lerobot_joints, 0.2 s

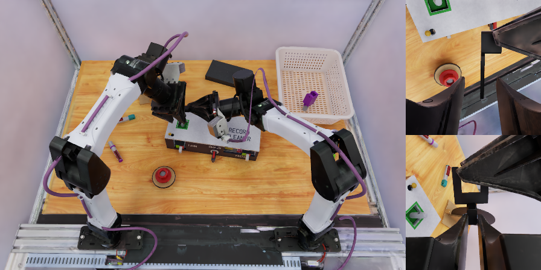R joints 31 101 73 -1 -61 -97, 343 56 237, -10 97 -24, 32 26 91, 12. L joints -24 101 106 -73 19 -13, 309 98 240, 18 -44 -88, -29 -88 38, 40. Camera -171 17 974, 50 1 -87, 1 -100 0
{"right_j1.pos": 31.3, "right_j2.pos": 100.8, "right_j3.pos": 72.7, "right_j4.pos": -1.3, "right_j5.pos": -61.3, "right_j6.pos": -97.0, "right_grip.pos": 14, "left_j1.pos": -24.0, "left_j2.pos": 101.2, "left_j3.pos": 105.7, "left_j4.pos": -72.7, "left_j5.pos": 19.3, "left_j6.pos": -13.1, "left_grip.pos": 47}

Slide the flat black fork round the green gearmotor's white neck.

{"right_j1.pos": 31.3, "right_j2.pos": 100.8, "right_j3.pos": 72.7, "right_j4.pos": -1.3, "right_j5.pos": -61.3, "right_j6.pos": -97.0, "right_grip.pos": 0, "left_j1.pos": -24.6, "left_j2.pos": 101.0, "left_j3.pos": 103.7, "left_j4.pos": -70.3, "left_j5.pos": 18.7, "left_j6.pos": -14.0, "left_grip.pos": 47}
